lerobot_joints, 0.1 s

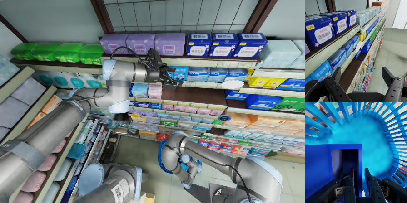R joints -26 -214 -88 32 86 86, 247 -154 -660, 7 -3 -100, -39 -92 0, 25. L joints -84 -77 -126 -31 30 50, 462 -9 382, 38 -83 -41, -91 -42 0, 85. Camera 68 1 765, 53 18 -83, 19 -98 -10
{"right_j1.pos": -25.9, "right_j2.pos": -213.8, "right_j3.pos": -88.3, "right_j4.pos": 32.3, "right_j5.pos": 85.7, "right_j6.pos": 86.0, "right_grip.pos": 28, "left_j1.pos": -83.8, "left_j2.pos": -77.3, "left_j3.pos": -125.9, "left_j4.pos": -31.2, "left_j5.pos": 30.2, "left_j6.pos": 49.6, "left_grip.pos": 97}

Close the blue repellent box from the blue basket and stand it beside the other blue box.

{"right_j1.pos": -26.3, "right_j2.pos": -213.9, "right_j3.pos": -88.3, "right_j4.pos": 32.8, "right_j5.pos": 86.0, "right_j6.pos": 85.7, "right_grip.pos": 1, "left_j1.pos": -83.8, "left_j2.pos": -77.3, "left_j3.pos": -125.9, "left_j4.pos": -31.2, "left_j5.pos": 30.2, "left_j6.pos": 49.6, "left_grip.pos": 97}
